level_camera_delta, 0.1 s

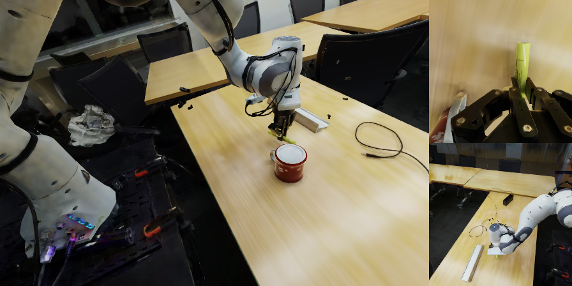R 168 523 569, 0 100 -1, 77 1 64, 16. Camera 558, -12 67 74, 99 17 0

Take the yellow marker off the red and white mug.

R504517508501501501485
